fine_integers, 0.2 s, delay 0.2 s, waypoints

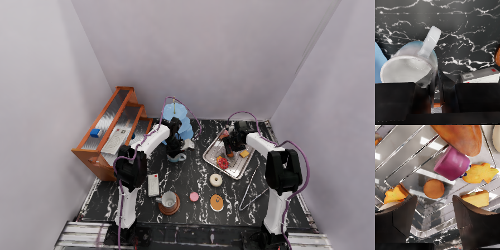R 453 -224 44, 38 14 -91, 35 -94 0, 64. L 372 131 91, -6 -31 -95, -100 -1 6, 6. Camera -77 50 847, 68 1 -74, 4 -100 2
45350,-22356,4359,-29543,-5336,-6234,6395,37151,13134,9135,20444,-20030,2587,649

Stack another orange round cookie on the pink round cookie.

45342,-22156,1159,-29644,-5229,-6098,6392,28538,2799,14135,23784,-17452,3154,0
